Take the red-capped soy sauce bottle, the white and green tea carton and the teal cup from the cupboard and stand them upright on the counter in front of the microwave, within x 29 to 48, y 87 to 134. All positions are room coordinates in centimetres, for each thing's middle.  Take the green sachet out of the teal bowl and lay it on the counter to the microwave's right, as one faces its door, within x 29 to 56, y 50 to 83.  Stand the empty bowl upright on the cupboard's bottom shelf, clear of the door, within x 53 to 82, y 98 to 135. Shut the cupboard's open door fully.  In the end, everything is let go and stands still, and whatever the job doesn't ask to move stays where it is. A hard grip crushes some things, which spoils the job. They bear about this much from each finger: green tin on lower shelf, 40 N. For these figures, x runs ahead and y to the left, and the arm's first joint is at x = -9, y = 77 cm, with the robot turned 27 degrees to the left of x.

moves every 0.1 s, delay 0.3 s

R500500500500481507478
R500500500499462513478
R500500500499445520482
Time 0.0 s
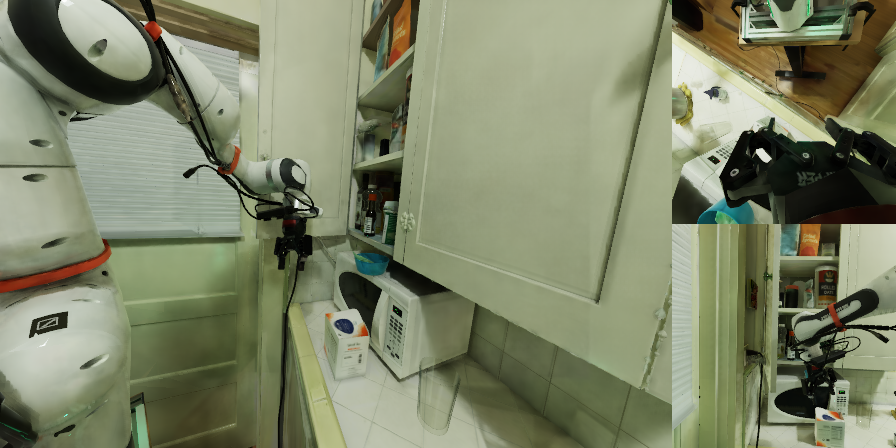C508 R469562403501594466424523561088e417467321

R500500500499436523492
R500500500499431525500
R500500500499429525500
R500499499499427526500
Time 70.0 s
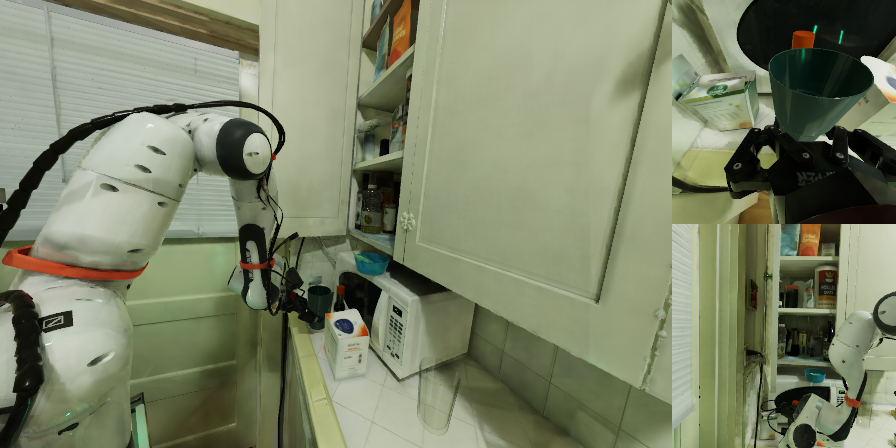C508 R493615439580552531537500407074e442482354

R504516504
R504513504
R504510504
R504509504
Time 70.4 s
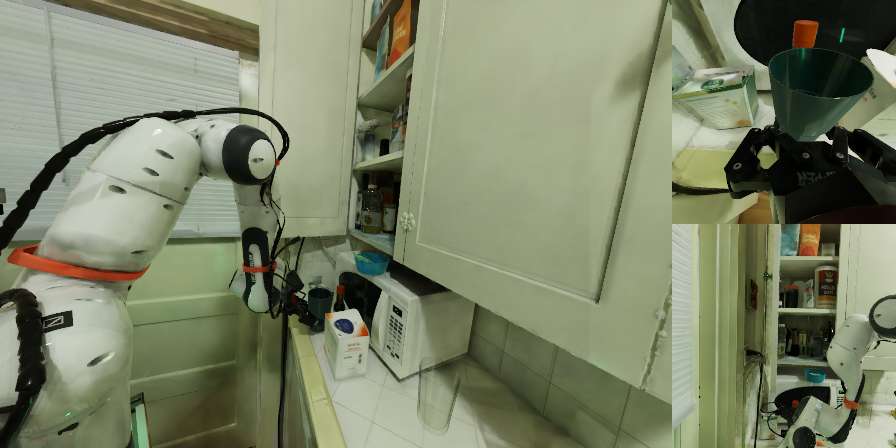C508 R494618439580552531537500407074e443484356

R504508503
R503508503
R502506502
R501503502
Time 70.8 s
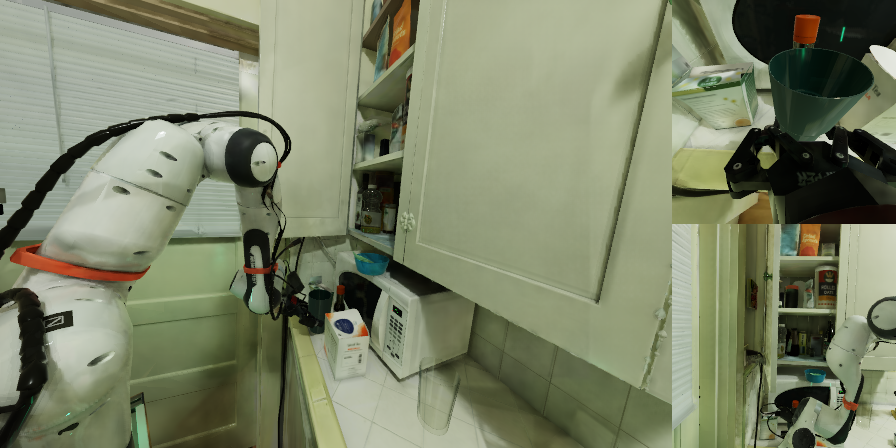C508 R494619439580552531536500407074e444485357

hold
hold
hold
hold
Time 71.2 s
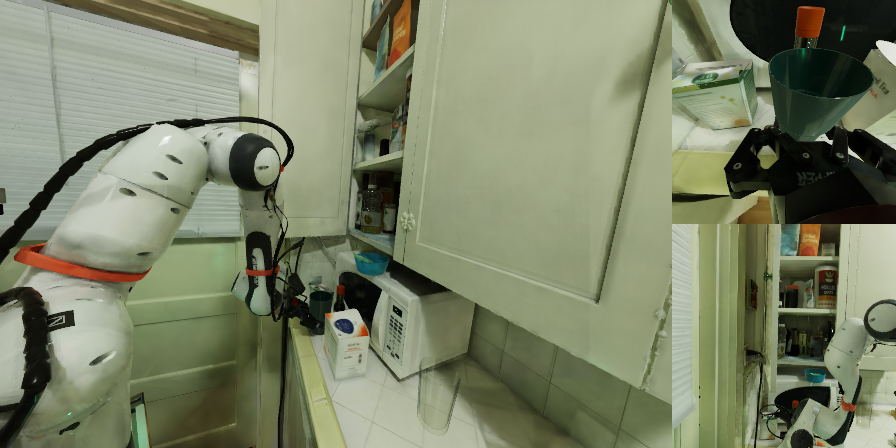C508 R495621440580552531536500407074e445486358

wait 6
R499500498500500500514
R499500498500500500514
R499500498500500500514
R499500499500500500507
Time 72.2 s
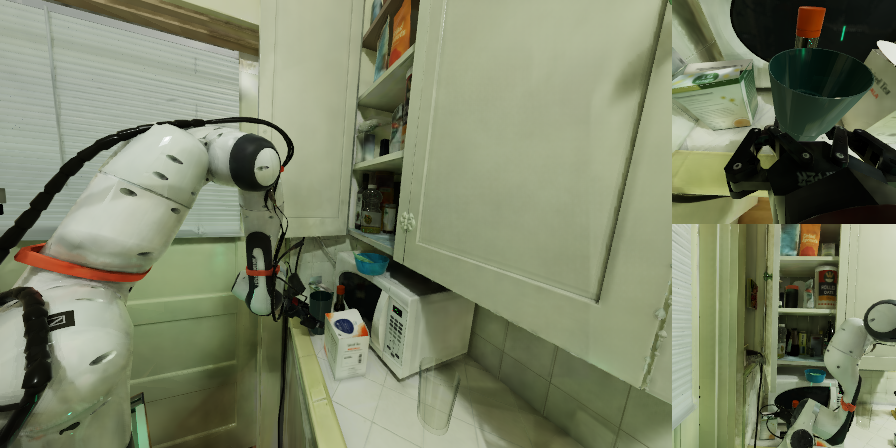C508 R495621440580552531536500407074e445486358

hold
hold
hold
hold
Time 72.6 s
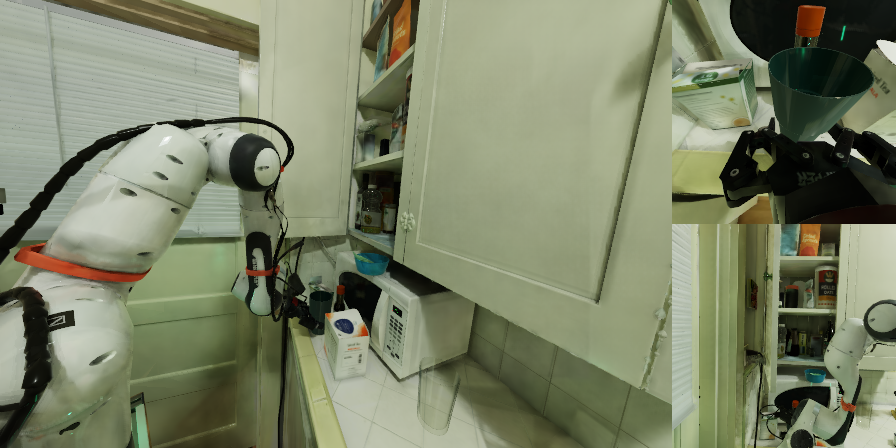C508 R494621440580552531536499407088e444485358

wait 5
R492493496
R484486493
R473476488
R465467483
R463456472503505502500
R465449462504508503500
R473442453506511506500
R479438447507513508500
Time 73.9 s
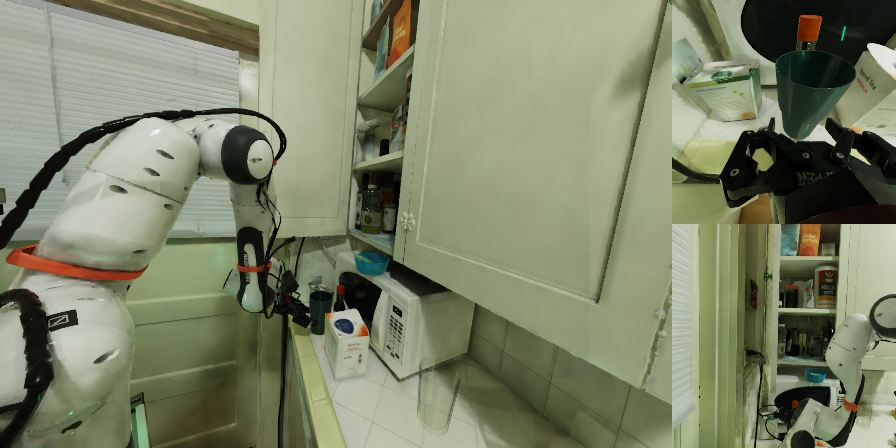C508 R486616438579552531536501407088e439481353

R497432452507512508500
R511428458506510506500
R526427466505507505500
R534429472504506505500
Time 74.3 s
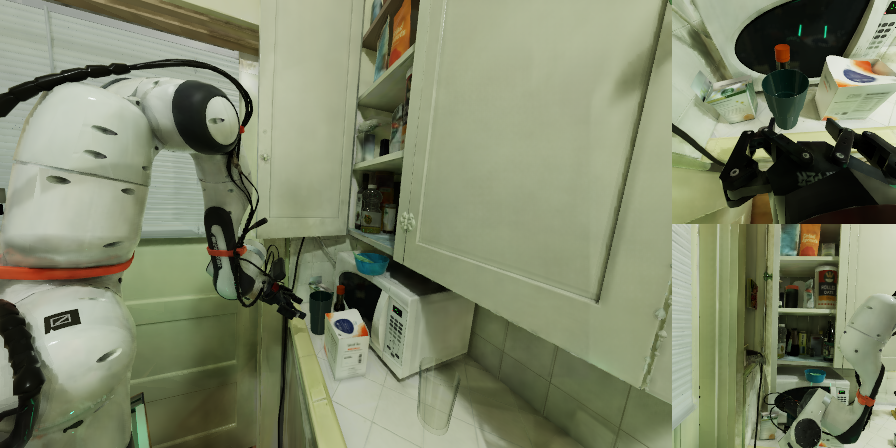C508 R479600426579556525524509403088e426472338

R537432476504505505500
R537434479503505505500
R536436481503505505500
R536437483503504506500
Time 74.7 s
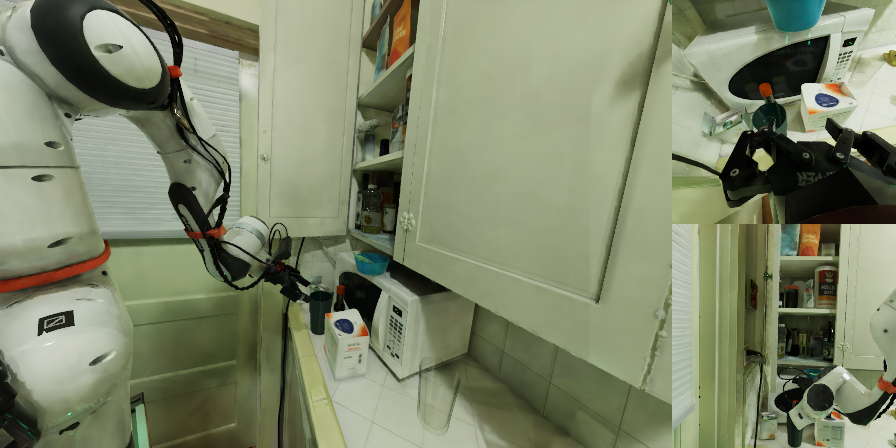C508 R489579418579557522516515402088e414467319

R537436486504504506500
R540436488505505506500
R544443493506506507500
R547451498506507508500
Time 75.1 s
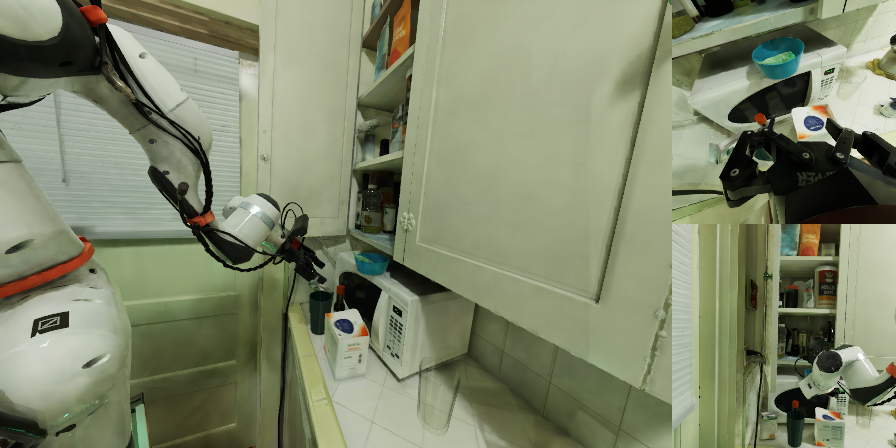C508 R500561412578560518509519402088e408467308

R544470504504505506500
R538485509502502504500
R531497512
R526503513500499503500
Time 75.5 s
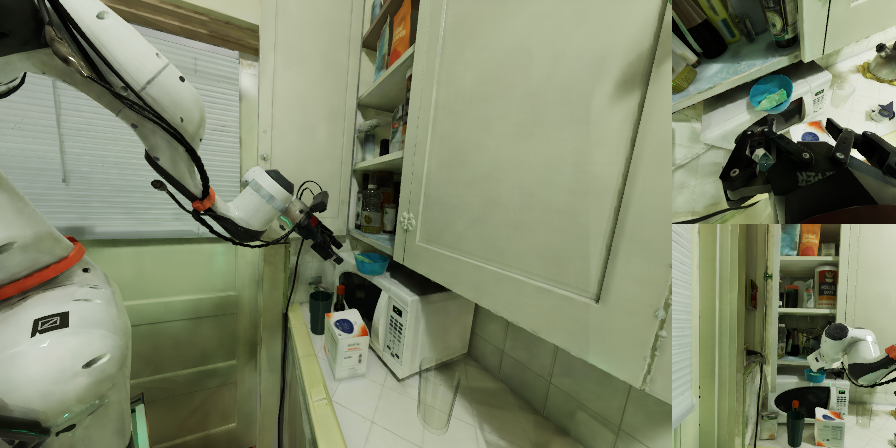C508 R512544408576563516499526403088e407467303

R522503513
R520502512
R519500511
R518500511
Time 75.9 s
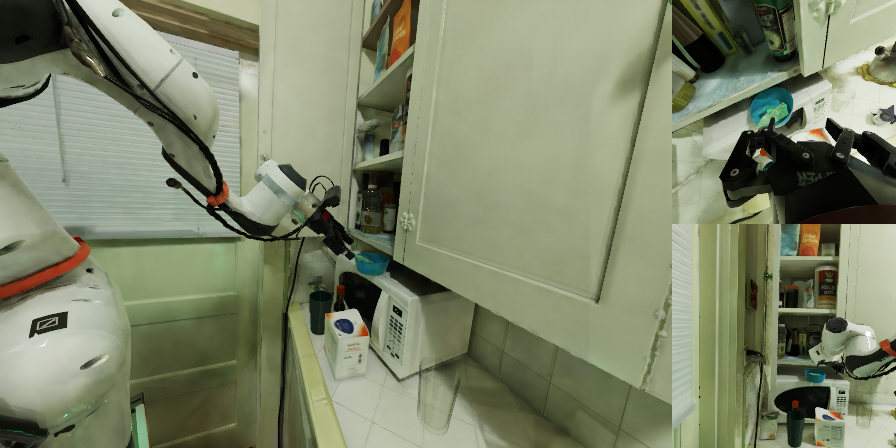C508 R519543409576564515497526403088e410467305

R519499511
R519500510
R517499510
R514499509
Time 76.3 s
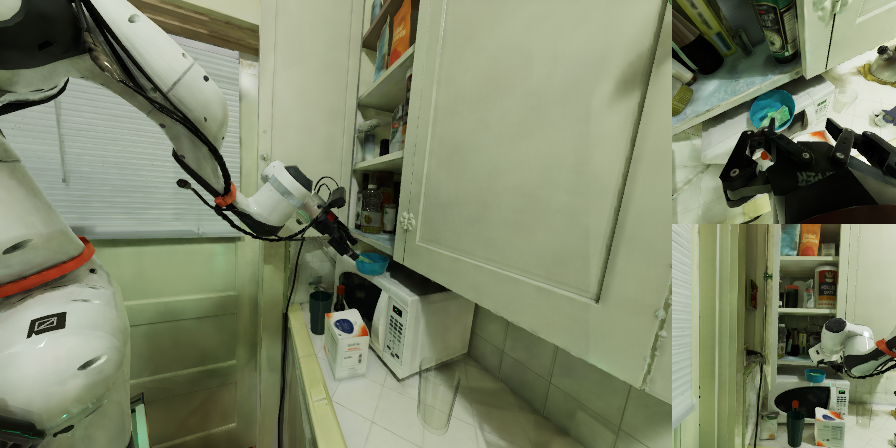C508 R521544410575564515497526404088e412467308

R512499509
R510499508
R510499508
R508500506
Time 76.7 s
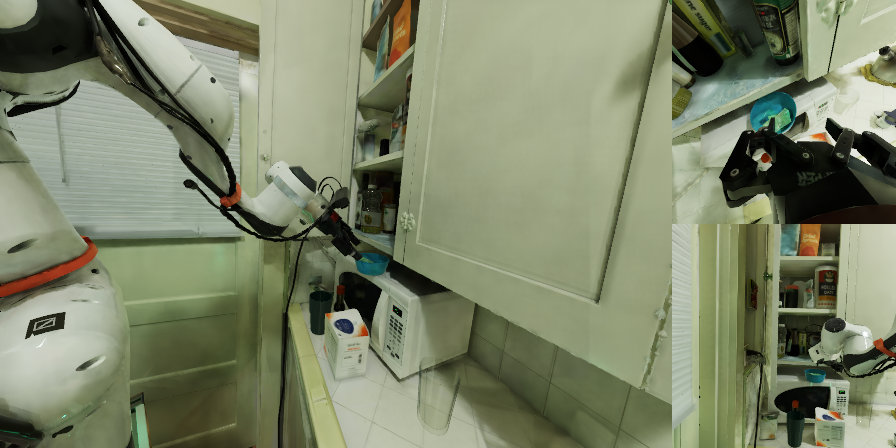C508 R523544410575564515497526404088e413466309

R505500505
R502501503
R499500502
R498500501
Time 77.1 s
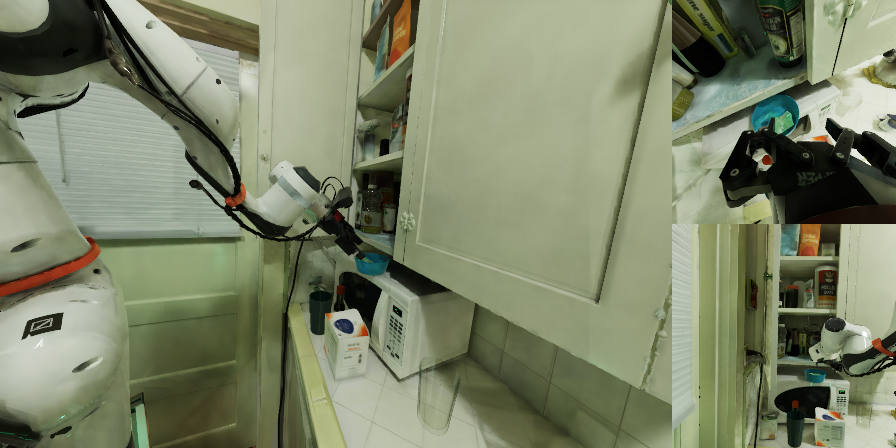C508 R526544412575564516499526403088e414466310

R497500500
R498500499
R499500498
R499500498
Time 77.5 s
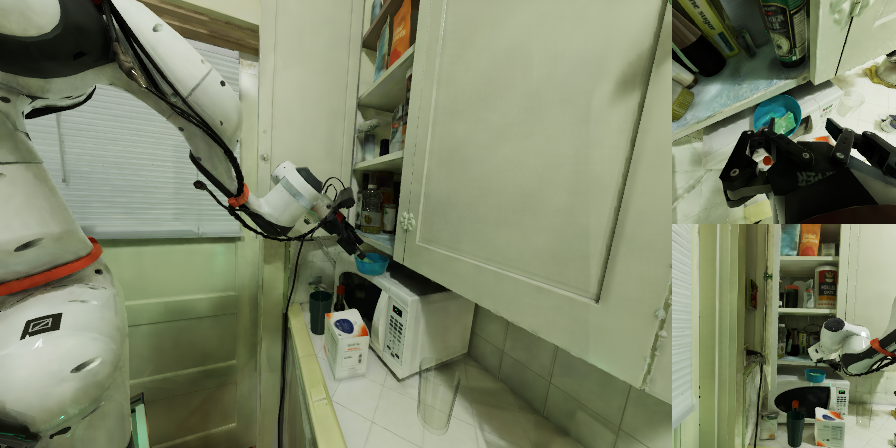C508 R526544413574565516499526403088e415466311

R499500498
R499500498
R499500498
R499500498
R504501497500500500460
R509503497500499500460
R513504497500498500460
R516506498500497500460
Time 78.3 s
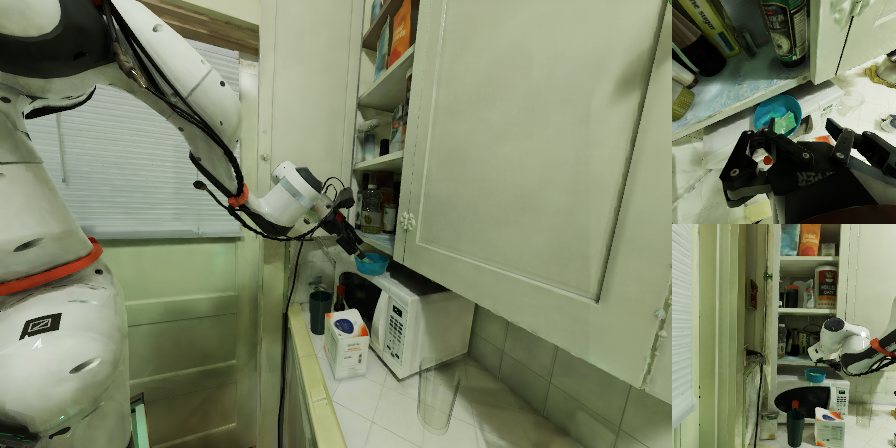C508 R526544413574565516499526403085e415466312

R518508499500496500460
R520509500500496500466
R519512502499496499476
R519513504499496498486
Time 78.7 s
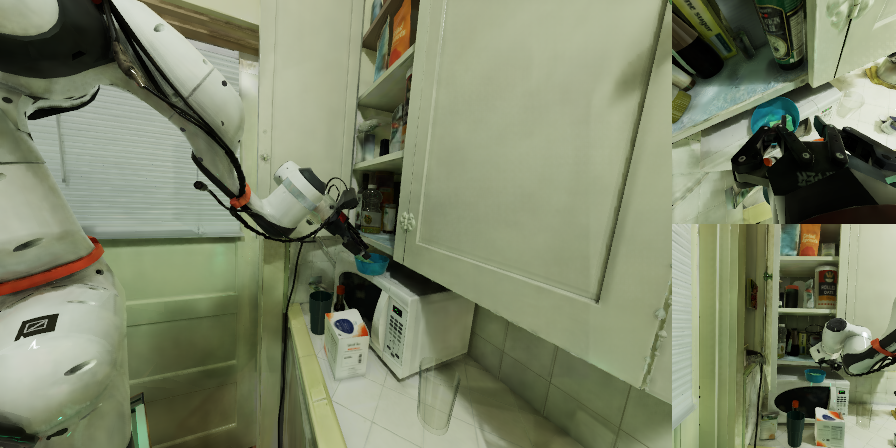C508 R529545411574565517499526404043e416466312

R515510505499497498500
R513510507
R511510507
R510510507
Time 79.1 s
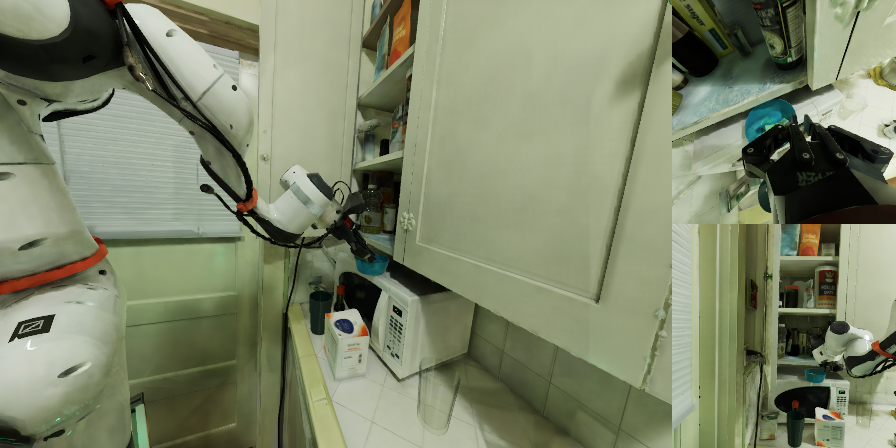C508 R533548410573566518502525403019e418466314

R509508507
R509508507
R509508507
R509509507
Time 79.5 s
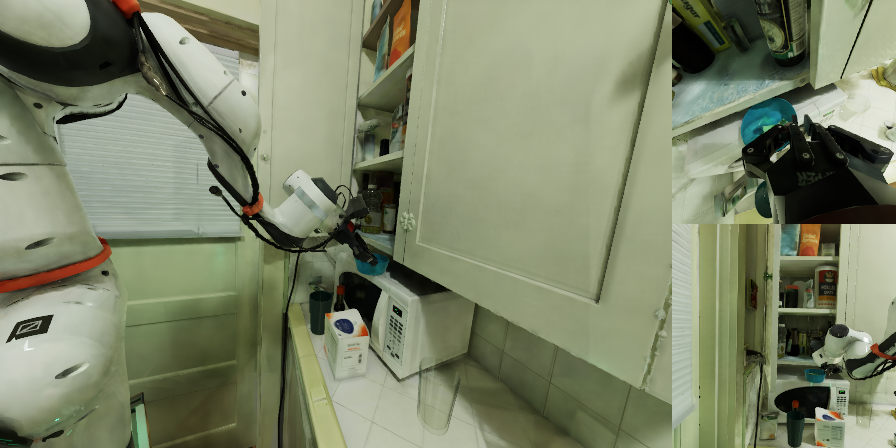C508 R534551411573566518502525403019e420466316

R509508506
R508505506
R507503506
R506501505
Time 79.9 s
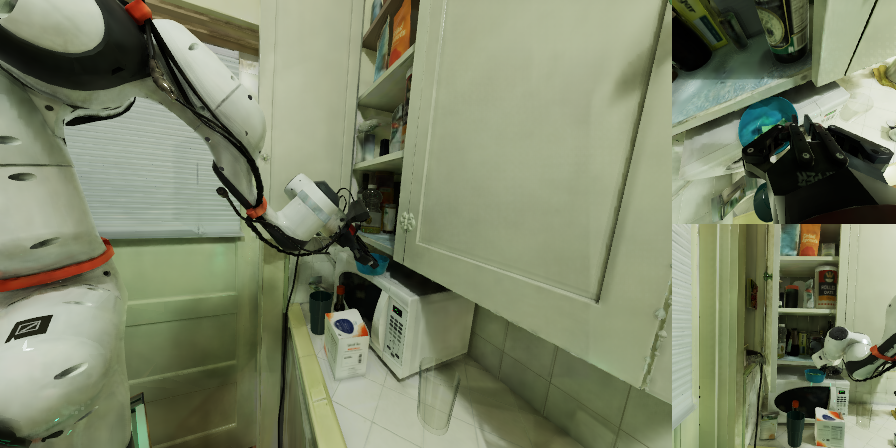C508 R535553411573566518502525403019e422466317

R505500505
R505500505
R505500505
R505501504
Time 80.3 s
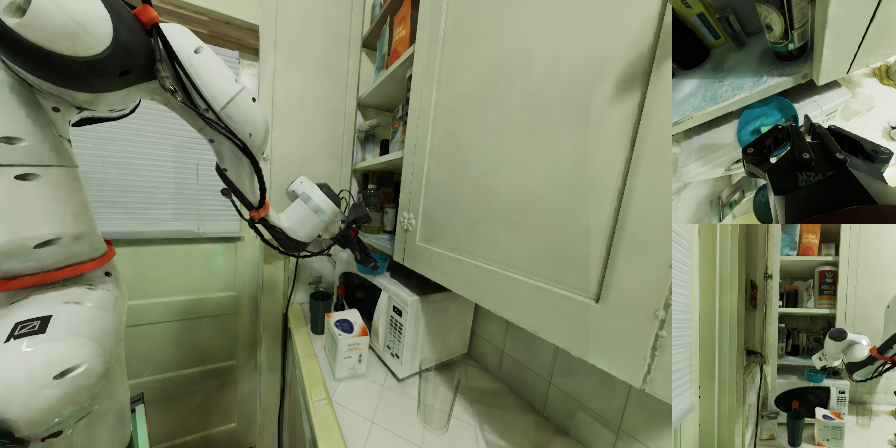C508 R535554411573566518502525403019e423467318

R504501502
R502501501
hold
hold
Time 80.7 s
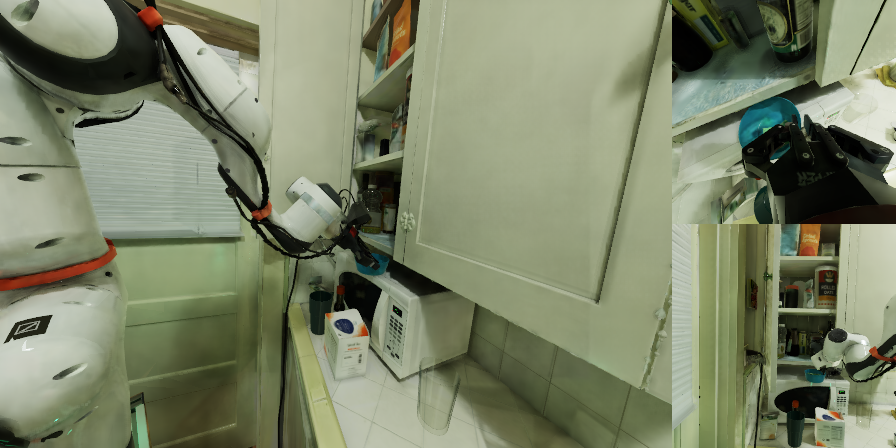C508 R536554413574565519503525403019e424467319

hold
hold
hold
hold
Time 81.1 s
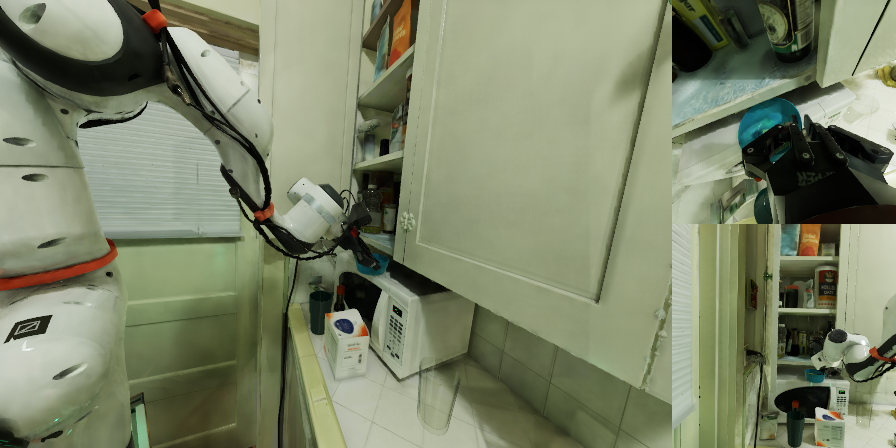C508 R537554413574565520503526403019e424467319

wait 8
R500499499500500500481
R500499499500500500481
R500499499500500500485
R499499499500500500495
R499499499500500500495
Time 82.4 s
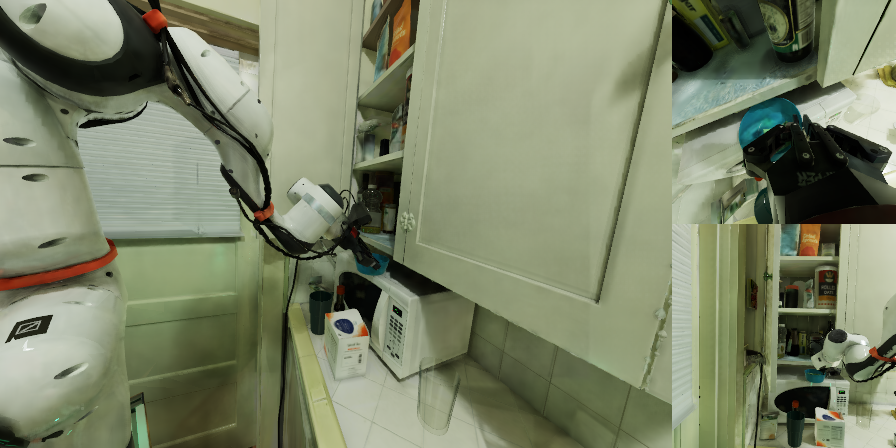C508 R537554413574565520503526403006e424467319

R499499499500500500495
hold
hold
hold
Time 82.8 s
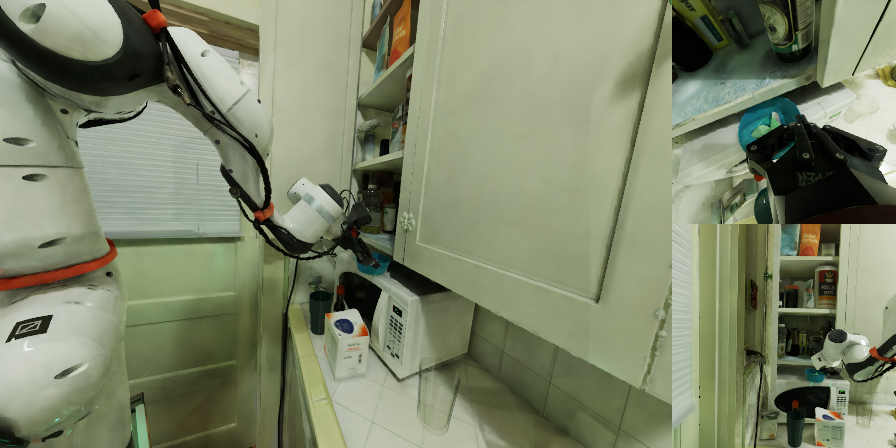C508 R537554413574565520503526403005e424467319

hold
R493496497
R487492495
R480492492
R476494490
R476497488
R479499488
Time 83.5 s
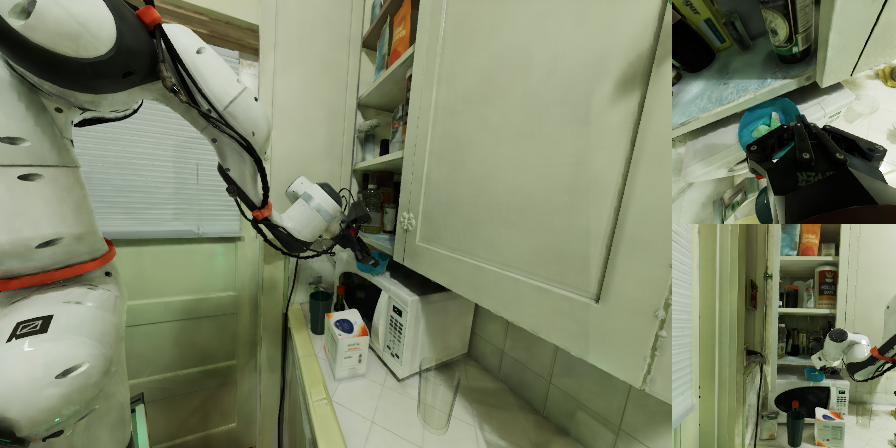C508 R535552413574564521504527404005e422467317

R482500489
R487500491
R488500492
R489500493
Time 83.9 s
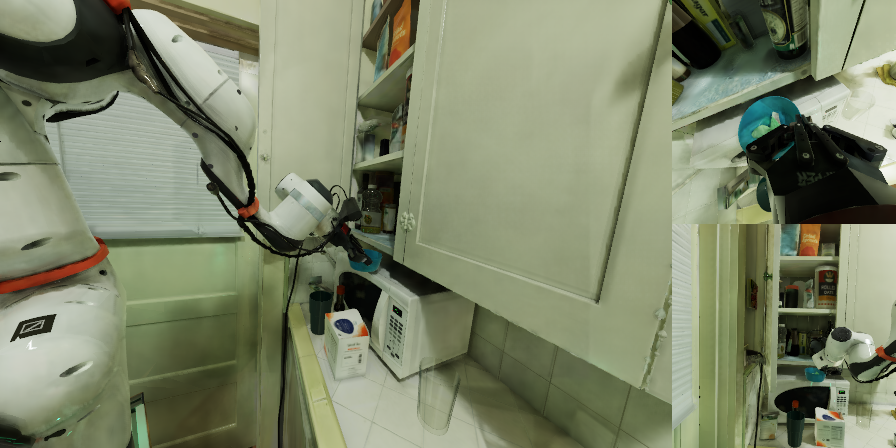C508 R529551411574564522505527404005e418466313

R489501494498502501495
R489500494
R492500494498502500495
R494500495497502500495
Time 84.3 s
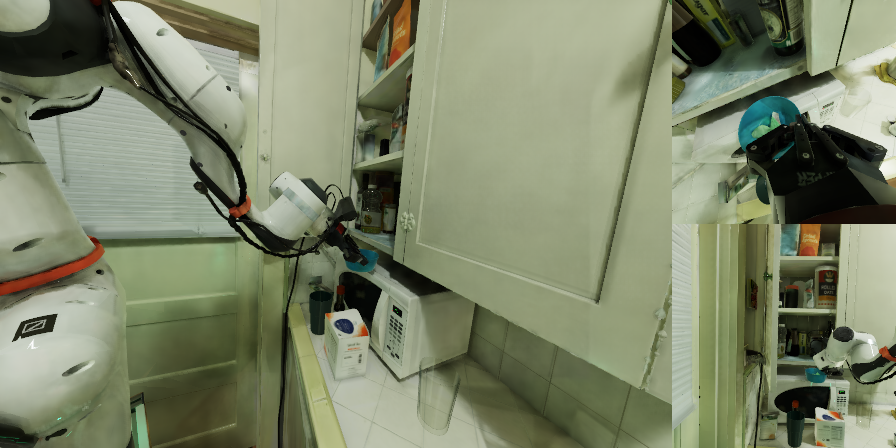C508 R526551410574564522505528404005e416466311

R497500496497502500495
R498501497498502500495
R499501497
R499501497
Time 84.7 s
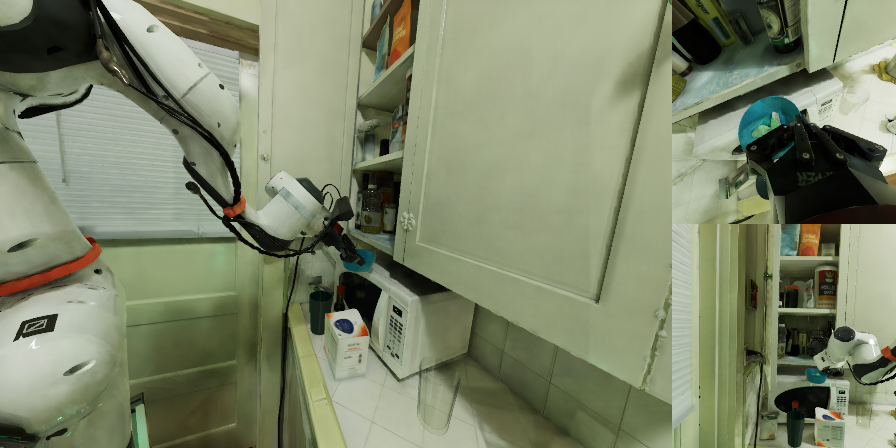C508 R524551409574564522505528404005e414466310

R499500498
hold
hold
hold
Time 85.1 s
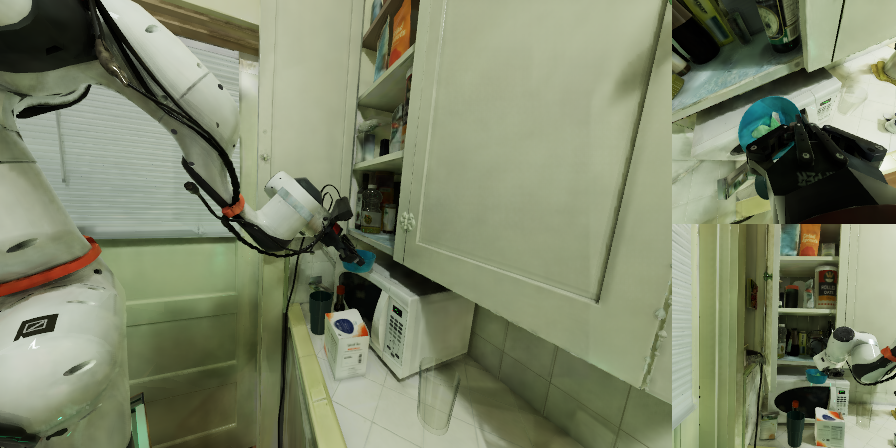C508 R524551408574564521504527404005e414466310

R502500499
hold
hold
hold
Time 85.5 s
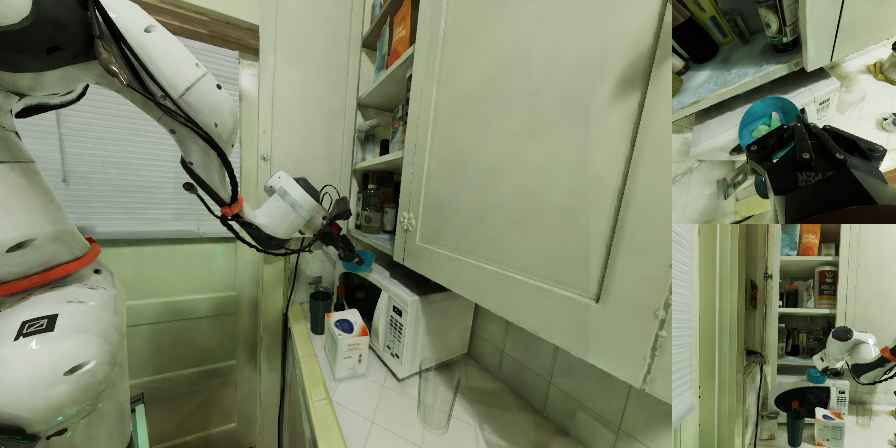C508 R523551408574564520503526404005e414466310

hold
hold
hold
hold
R494500491500503500495
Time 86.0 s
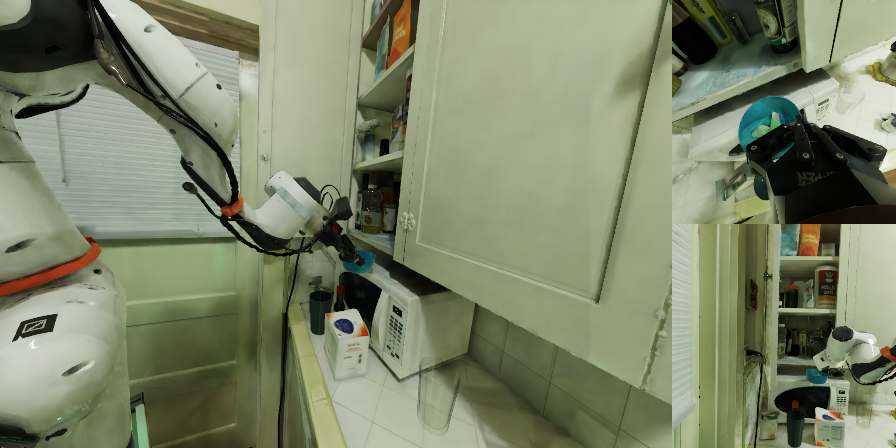C508 R524551408574564519503526403005e412466309

R488500481500506501495
R482500468500510500495
R478500459500513500495
R475500453500515500495
R476503451501516499495
R479507450502516499495
R481510450502516499495
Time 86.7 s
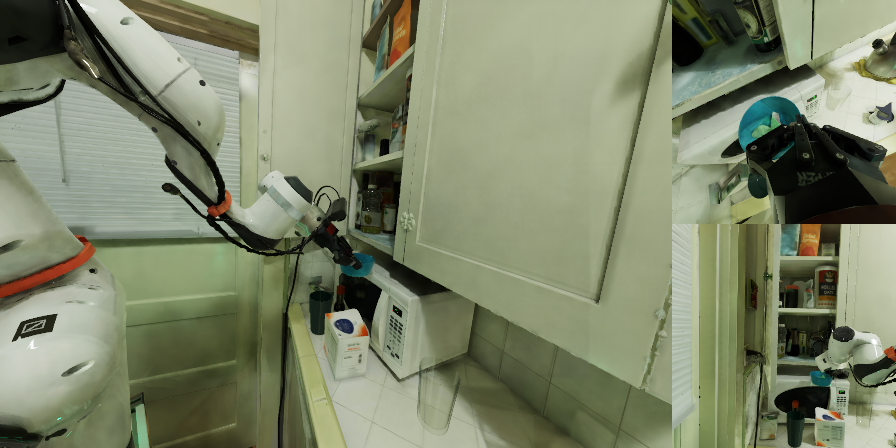C508 R519552398575566510492524403005e407467305

R487507464502512499495
R491510465502511499495
R495514464502511499495
R497519459502513499495
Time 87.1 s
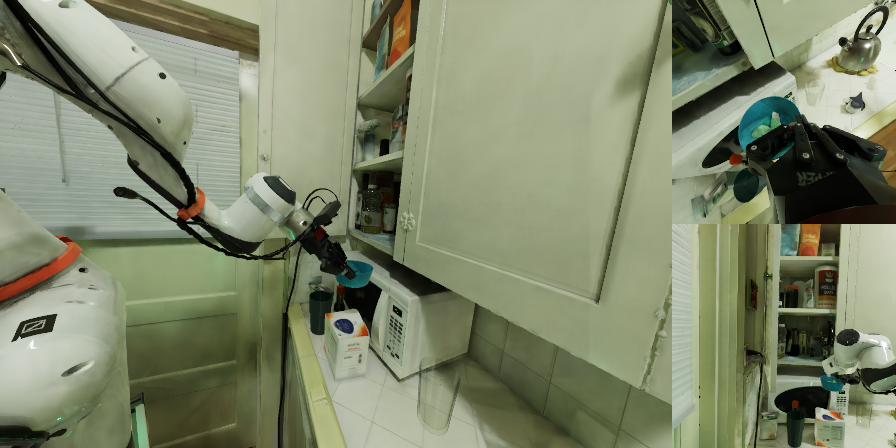C508 R514555385575566499479523405005e400469299

R498514469502510499495
R502516470502509498495
R505518470501509498495
R508523465501510497495
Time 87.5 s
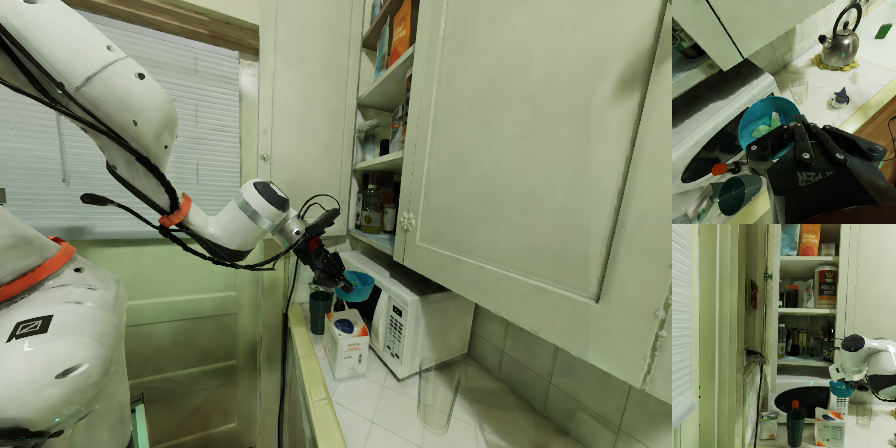C508 R513561374574567492468523408005e396471297

R508517475501507497495
R509519476501507497495
R511523476501507498495
R513529472501508498495
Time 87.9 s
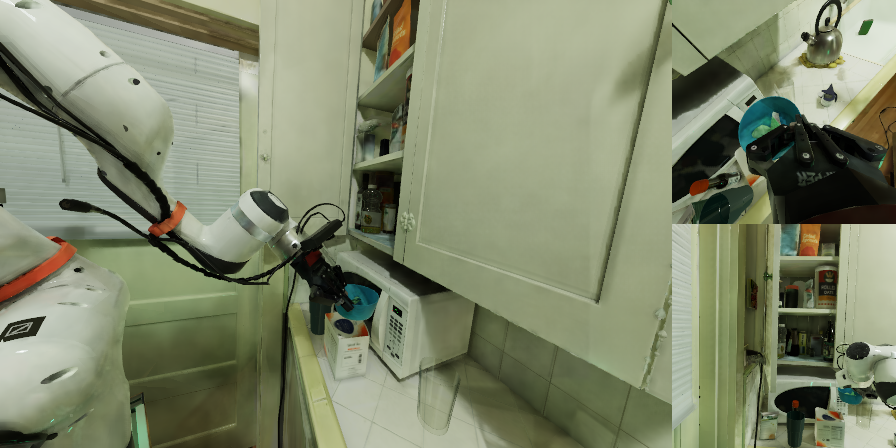C508 R513567364573567484460523411005e395471298

R511524480502506499495
R510529484502506499495
R510534488503506499495
R510541487503506499495
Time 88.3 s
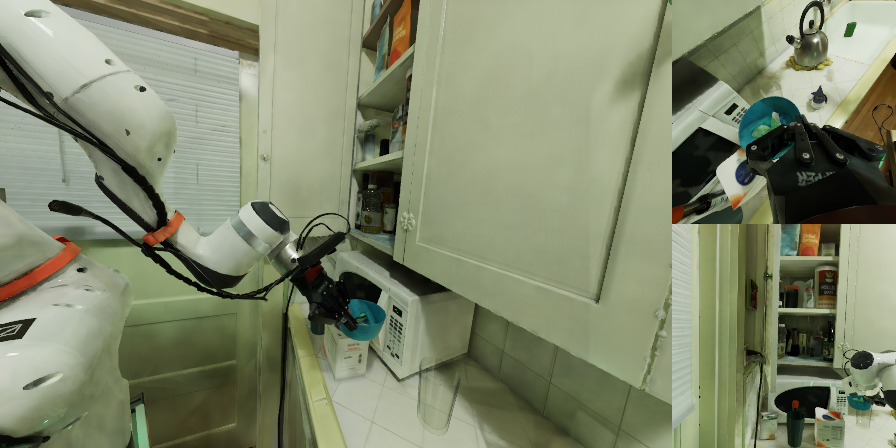C508 R515574355572565477453523415005e396470300

R508548491502506500495
R507553497502506501495
R506553502503505501495
R507552508502505500495
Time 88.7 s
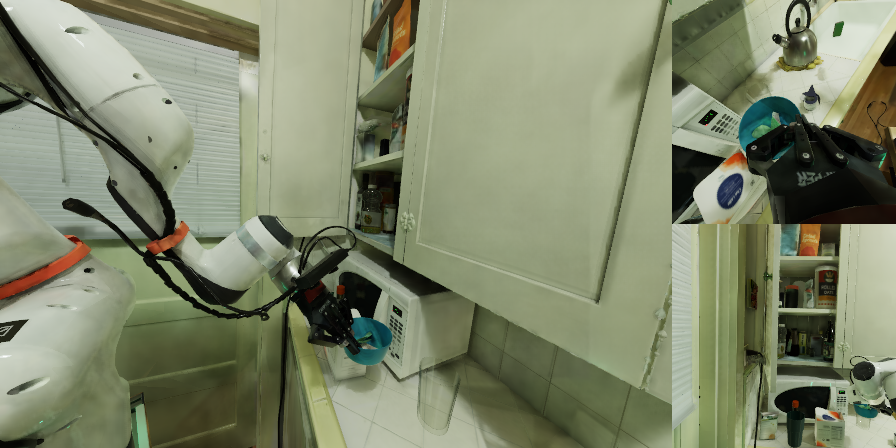C508 R516583348571564472447523419005e403468306

R508552511502505499495
R509550512501504499495
R510548512501503498495
R511544512
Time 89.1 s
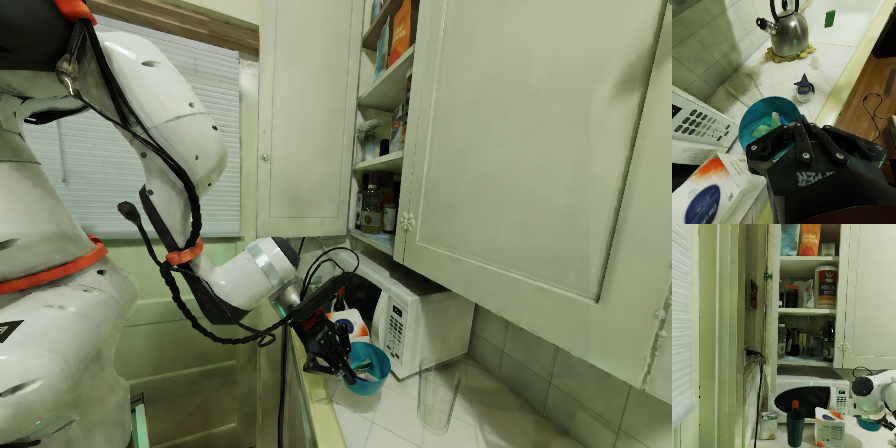C508 R515597347568566469441523422005e415467314

R511538511501501498495
R510527511
R510522511
R510518510501499497495
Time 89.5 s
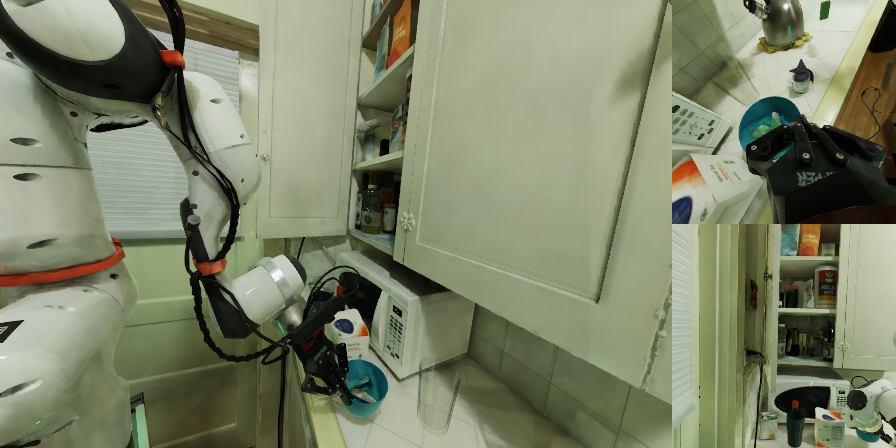C508 R515609348566567466438523425005e428468322

R509517509501499497495
R508516509501499497495
R508515509501499497495
R508511509501498497495
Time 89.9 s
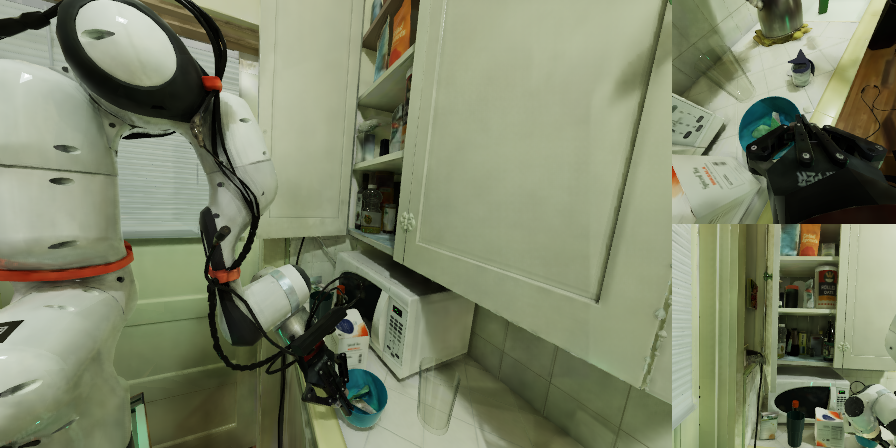C508 R515615348566567465437523425005e435469326

R508510509501498497495
R508511508501498496495
R508511508501498496495
R508509508501498497495
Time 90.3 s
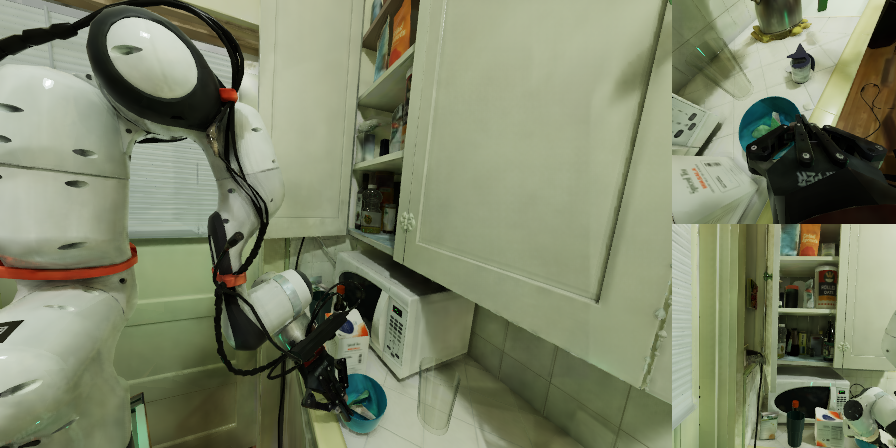C508 R515618348565567465437522426005e438471328

R508507509501498497495
R508504509501498497495
R508503508501498497495
R507503508501498497495
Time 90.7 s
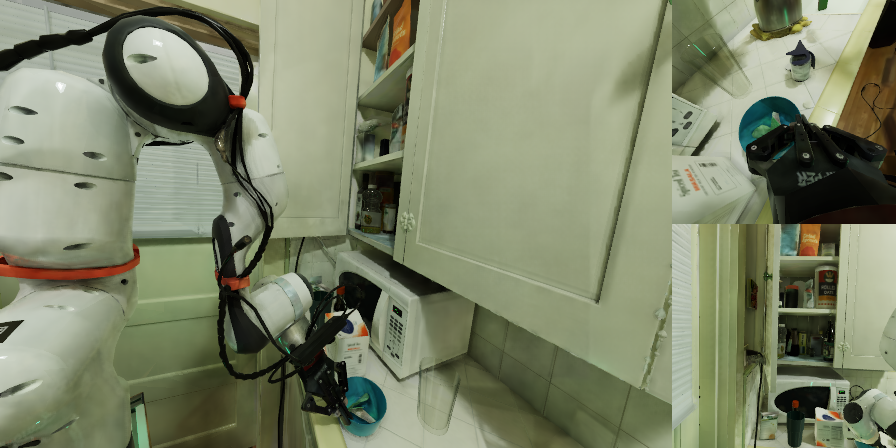C508 R515620348565567465437522426005e440471330

R507503507501498497495
R506503506500499497495
R504503505
R502502503
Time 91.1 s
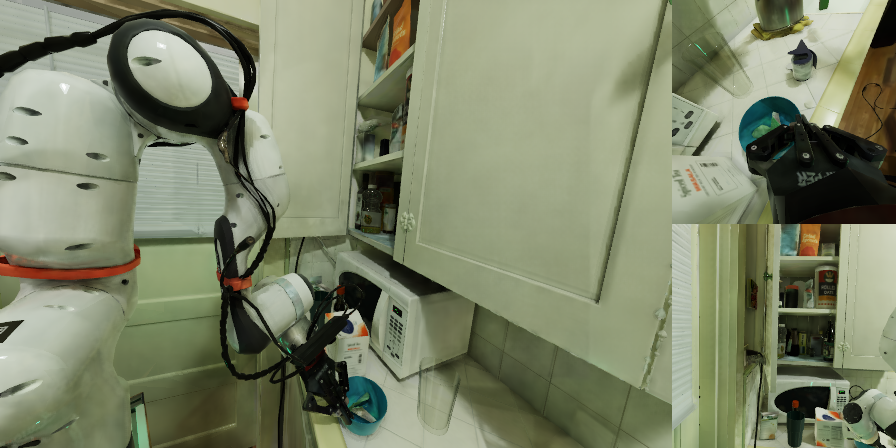C508 R516620349566567466438524425005e441472330

hold
hold
R499500498
R499500498
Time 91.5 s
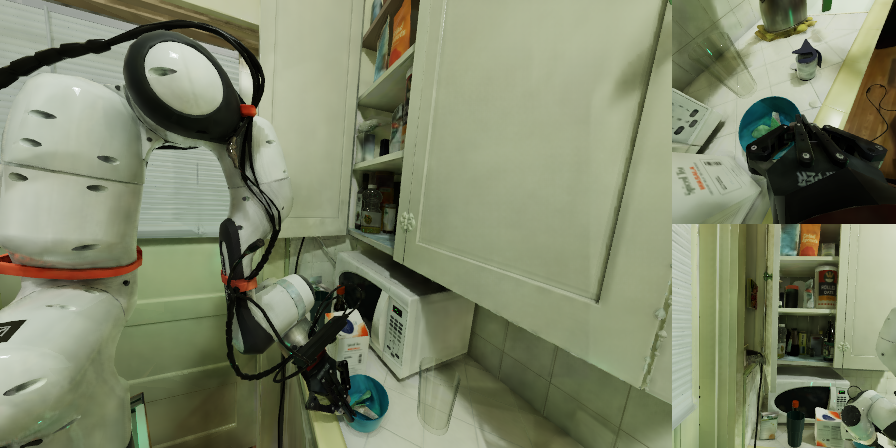C508 R517621351568565466439525425005e442473332

R499500498
R499500498
R499500498
R498500499
hold
